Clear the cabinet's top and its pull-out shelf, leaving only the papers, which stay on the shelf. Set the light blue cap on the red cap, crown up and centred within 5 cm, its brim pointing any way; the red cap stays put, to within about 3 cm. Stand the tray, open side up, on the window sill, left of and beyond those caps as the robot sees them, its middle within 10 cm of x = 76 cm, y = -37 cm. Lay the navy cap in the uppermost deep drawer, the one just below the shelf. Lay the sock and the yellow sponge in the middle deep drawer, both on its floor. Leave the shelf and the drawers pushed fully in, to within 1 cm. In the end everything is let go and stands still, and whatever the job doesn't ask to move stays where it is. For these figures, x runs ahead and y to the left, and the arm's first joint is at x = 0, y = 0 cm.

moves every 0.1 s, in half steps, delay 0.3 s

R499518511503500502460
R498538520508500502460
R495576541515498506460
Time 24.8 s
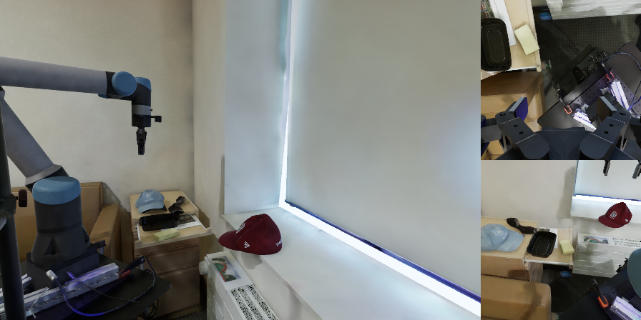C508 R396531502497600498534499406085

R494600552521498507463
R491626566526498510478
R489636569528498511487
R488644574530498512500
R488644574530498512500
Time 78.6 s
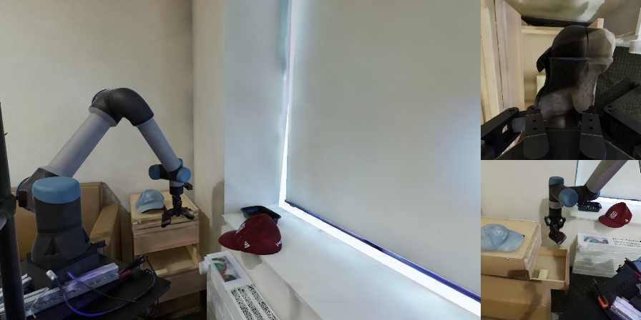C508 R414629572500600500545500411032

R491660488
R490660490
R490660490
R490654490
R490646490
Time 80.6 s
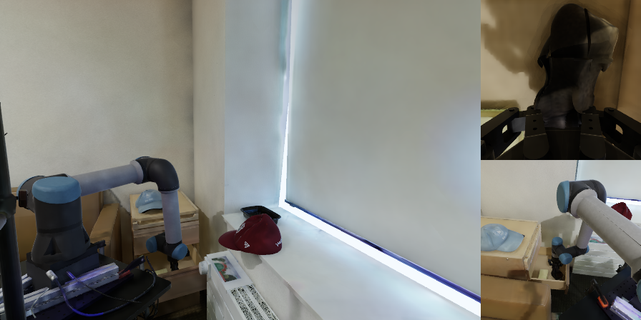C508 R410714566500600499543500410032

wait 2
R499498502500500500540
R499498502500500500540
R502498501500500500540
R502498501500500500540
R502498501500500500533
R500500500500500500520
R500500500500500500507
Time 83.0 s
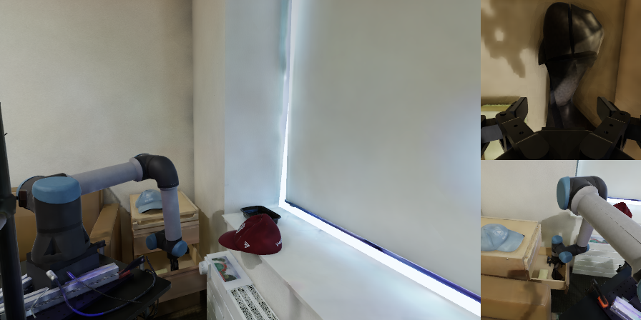C508 R410708565500600499545500410084

R500420447503414499500
R502426444504412500500
R509446434507412499500
R516460431507414499500
R522478425510416499500
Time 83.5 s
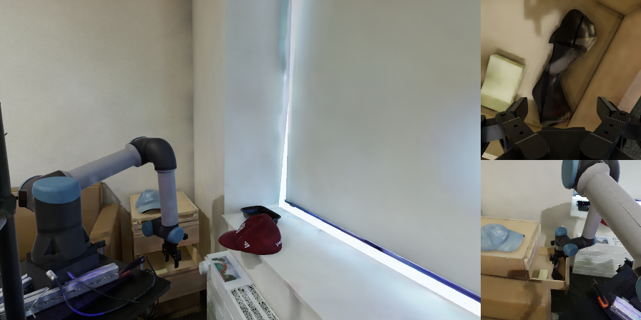C508 R409687556500600500585500447084

R524484424512416500500
R522488428512422500500
R520488431512426500500
R517506445509442500500
R515524453507452499500
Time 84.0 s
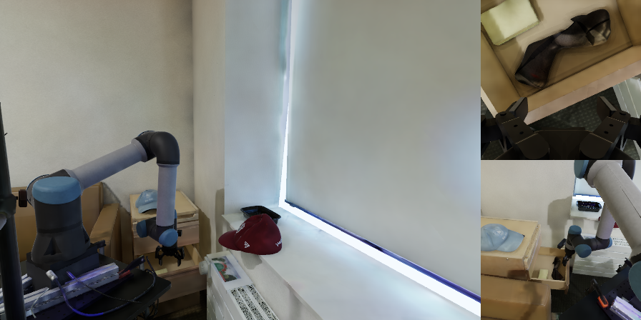C508 R413681539497600507599502512084

R507548474503476499500
R503560486501488498500
R496554507
R491540516
R486520524
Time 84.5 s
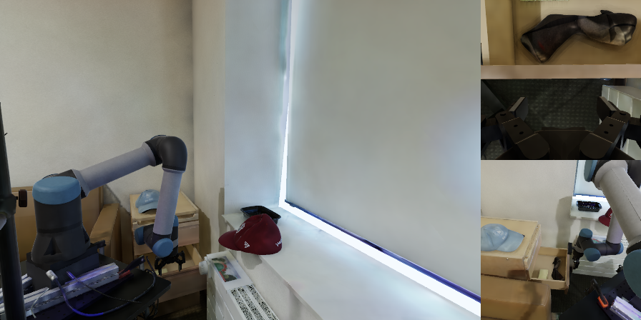C508 R415687531495599511590500543084

R486512522
R480504535504500505500
R475504548509500505500
R462504575516500509500
R455504589520500509500
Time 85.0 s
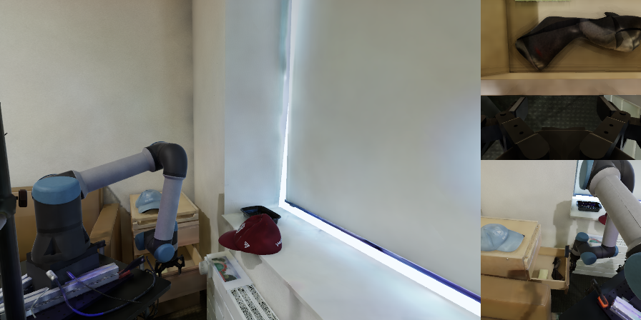C508 R413692536495599511590500543084

R449506600523500513500
R449506600524500511500
R450506598525500512500
R451504596525500512500
R451504592526500515500
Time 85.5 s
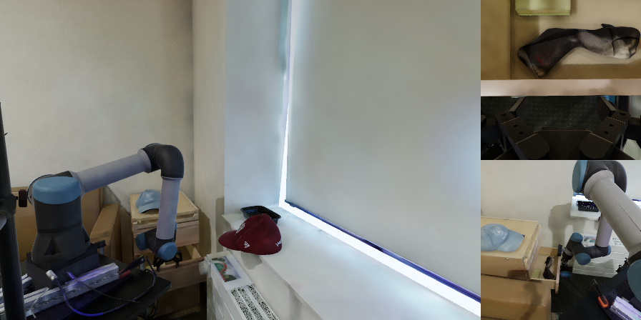C508 R404692555487596526590500543084

R451504592527500513500
R452506590529500514500
R454506591529500514500
R458506579524500514500
R461504570522500510500
